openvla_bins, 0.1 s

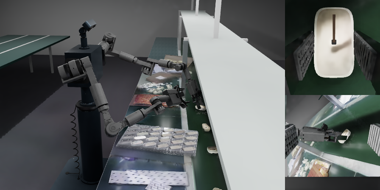R 272 6 1808, 65 -7 76, 36 90 -23, 79. L 428 82 2127, 39 92 4, -57 28 -77, 43. Camera 834, 0 -94 -34

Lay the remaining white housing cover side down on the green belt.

128 128 128 128 128 128 254 128 129 128 128 128 128 115
